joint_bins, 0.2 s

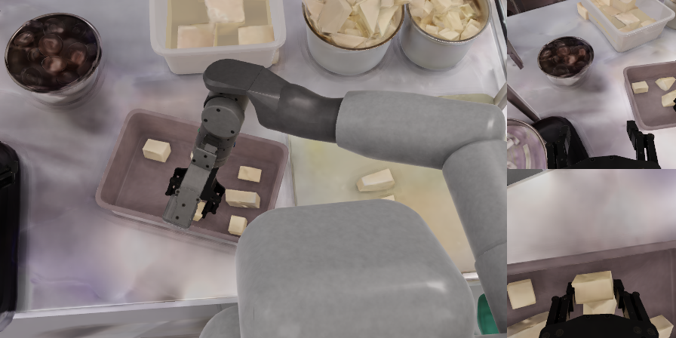R joints 81 -5 -104 -60 15 -10 62, 348 168 39, -23 31 -92, 38 90 20, 47. L joints 24 43 -57 -118 -15 58 -71, 360 439 233, 76 -31 -57, -37 -93 1, 72. Camera -32 81 1051, 40 -2 -92, -6 -100 0

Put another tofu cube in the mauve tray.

126 127 127 130 127 127 127 163 128 128 128 128 128 128 128 255
